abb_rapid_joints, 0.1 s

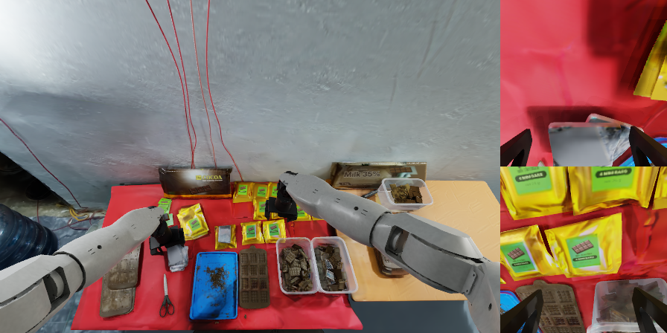R joints -41 -20 78 54 -128 -44 -53, 532 -78 104, -16 7 -98, -12 -99 -5, 74. L joints 31 40 -75 -53 120 46 -32, 439 335 29, -20 -13 -97, 33 -94 6, 81. Torso joints -428. Base. Camera 160 58 1018, 56 -3 -83, -1 -100 2
T_ROB_R: MoveAbsJ [-41.4,-20.4,77.9,53.6,-127.5,-43.6,-53.2], vmax, fine, tool0;
T_ROB_R: g_MoveTo 73.6;
T_ROB_L: MoveAbsJ [31.4,39.7,-75.0,-52.9,120.5,46.2,-32.5], vmax, fine, tool0;
T_ROB_L: g_MoveTo 80.7;
Set_torso [-428.1];
Set_base [0.0,0.0,0.0];

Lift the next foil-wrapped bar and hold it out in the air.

T_ROB_R: g_MoveTo 73.9;
T_ROB_L: MoveAbsJ [31.8,39.6,-75.5,-52.9,120.9,46.1,-32.3], vmax, fine, tool0;
T_ROB_L: g_MoveTo 81.0;
